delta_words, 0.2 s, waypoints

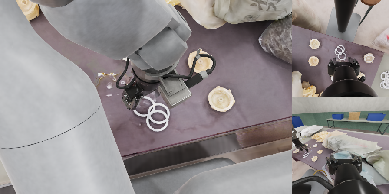R 539 610 397, -51 59 62, 78 2 63, 88. L 48 807 286, 0 100 0, -85 0 -52, 58. Camera 844, 6 94 34, 100 -6 0

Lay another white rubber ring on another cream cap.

L down 11 tipaway 0 open 2
